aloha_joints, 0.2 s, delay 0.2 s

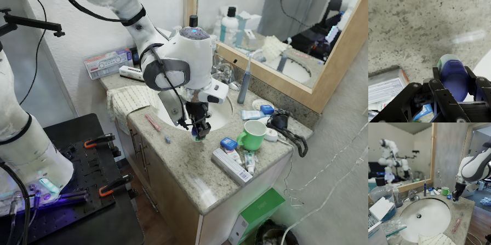R joints 0 10 -12 -144 5 160 -9, 479 -109 61, 10 -2 -99, 13 99 -1, 36. Camera 177 -518 597, 37 62 -70, 87 -50 1
[-0.005, 0.181, -0.207, -2.518, 0.091, 2.789, -0.162, 0.41]

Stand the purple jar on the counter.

[-0.037, 0.261, -0.161, -2.515, 0.170, 2.889, -0.225, 0.00]
